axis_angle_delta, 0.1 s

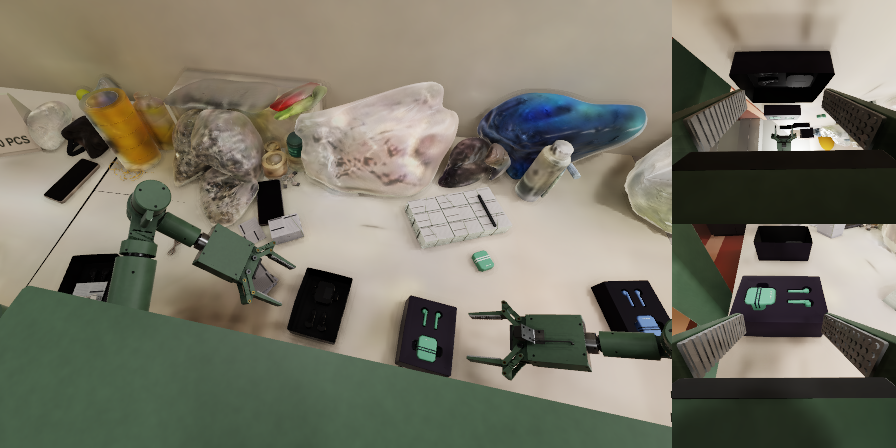R 340 -247 77, 4 77 -64, 100 -5 0, 85. L 364 185 98, -4 -76 -64, 100 -6 0, 85. Base. Head 12 58. Camera 116 12 828, 52 11 -85, 20 -98 0

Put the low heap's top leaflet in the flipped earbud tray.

right position: 0.0 0.0 0.0
left position: -0.1 0.1 -0.2; rotation: 0.71 -0.42 -0.56 0.6
head: -0.2 -0.1
